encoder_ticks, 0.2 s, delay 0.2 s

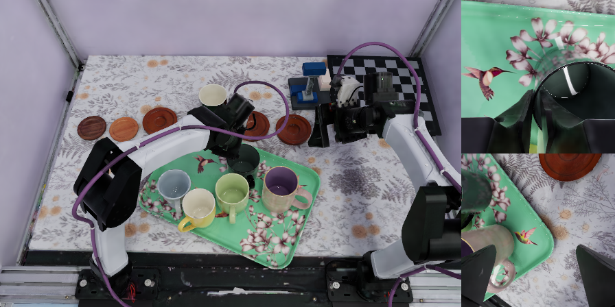R joints 3 86 68 -41 -29 -8, 337 -212 156, 43 50 -75, 41 -85 -33, 89. L joints -42 109 83 -39 -11 -19, 332 33 88, 45 -15 -88, -34 -94 -1, 7. Camera -176 4 948, 51 3 -86, 1 -100 -2
2077,3031,2827,1582,1719,1956,89,1566,3287,2997,1609,1925,1827,7

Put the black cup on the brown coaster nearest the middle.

2077,3031,2827,1582,1719,1956,89,1573,3308,3097,1545,1929,1826,0
